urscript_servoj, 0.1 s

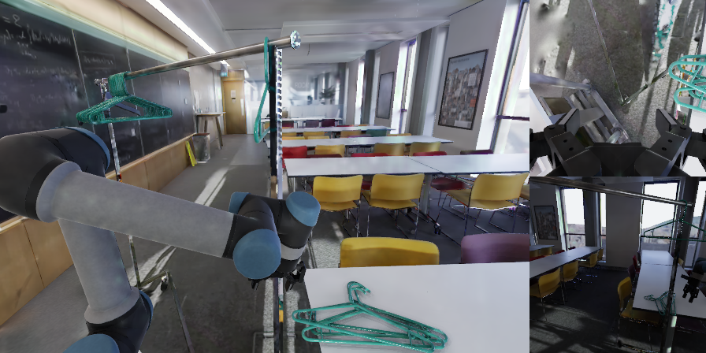R joints -216 -94 115 -96 -74 -96, 420 -56 235, -3 36 -93, 85 -48 -21, 85. Camera 37 -504 723, 61 74 -28, 77 -64 -3
servoj([-3.7668, -1.6474, 2.0012, -1.6746, -1.2957, -1.6840])
rq_move(0)

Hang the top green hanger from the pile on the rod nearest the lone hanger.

servoj([-3.7552, -1.4814, 1.9132, -1.6580, -1.2827, -1.9600])
